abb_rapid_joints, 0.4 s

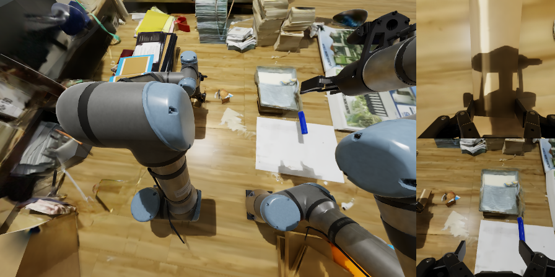R joints -72 -54 -112 -78 80 16, 375 -314 419, 47 -2 -88, -1 -100 2, 88. L joints -89 -116 -102 -57 91 9, 579 128 43, -7 1 -100, -15 -99 0, 66. Camera 74 3 758, 35 4 -94, 5 -100 -2
T_ROB_R: MoveAbsJ [-72.0,-53.7,-112.2,-77.7,80.4,15.5], vmax, fine, tool0;
T_ROB_R: g_MoveTo 87.6;
T_ROB_L: MoveAbsJ [-89.1,-115.6,-101.6,-56.9,90.6,8.9], vmax, fine, tool0;
T_ROB_L: g_MoveTo 65.6;

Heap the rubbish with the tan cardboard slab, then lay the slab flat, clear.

T_ROB_L: MoveAbsJ [-88.1,-118.1,-103.0,-53.3,90.7,9.9], vmax, fine, tool0;
T_ROB_L: g_MoveTo 54.8;
